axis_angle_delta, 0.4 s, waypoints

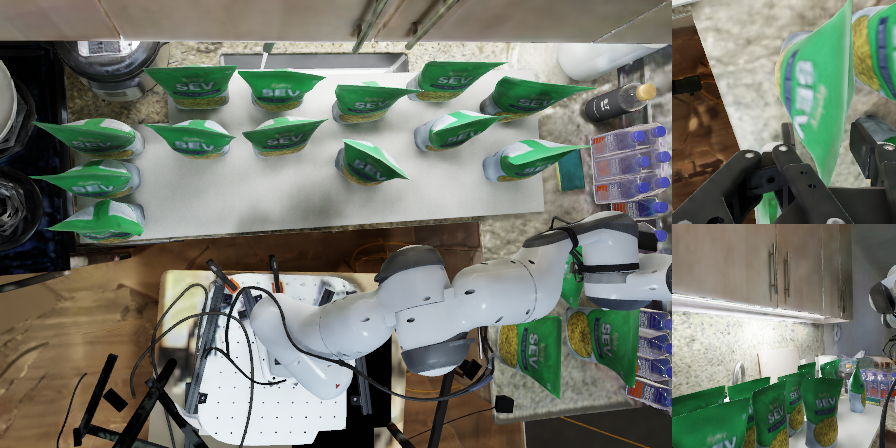R 151 -679 282, -1 -9 -100, -17 -98 9, 45. Camera 225 128 1520, 3 -17 -99, 0 -99 17

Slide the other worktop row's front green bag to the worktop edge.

position: -0.2 -1.1 -3.3; rotation: -0.98 0.19 -0.01 1.8; gripper: 4.2
